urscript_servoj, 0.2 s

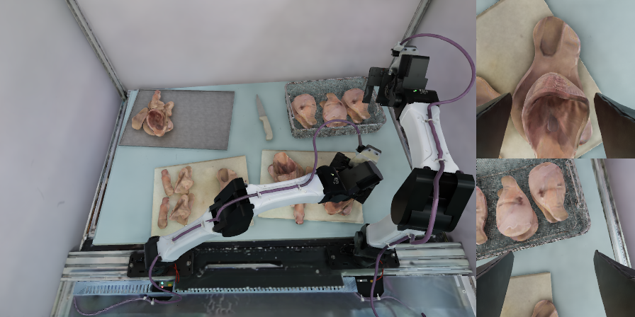R joints -12 85 79 -29 0 0, 419 -397 257, 81 -17 -57, -21 -98 0, 83. L joints -76 148 138 -37 -28 -25, 215 -292 95, 61 -47 -64, -63 -78 -2, 83. Camera -200 16 931, 53 4 -85, -2 -100 -6
servoj([-0.2069, 1.4906, 1.3766, -0.5041, -0.0008, -0.0037]) # right
rq_move(1) # right
servoj([-1.3297, 2.5910, 2.4019, -0.6405, -0.4950, -0.4355]) # left
rq_move(1) # left

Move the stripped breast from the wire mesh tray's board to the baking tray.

servoj([-0.2066, 1.4920, 1.3723, -0.5032, 0.0022, -0.0025]) # right
rq_move(0) # right
servoj([-1.3311, 2.6016, 2.4175, -0.6482, -0.4989, -0.4331]) # left
rq_move(0) # left
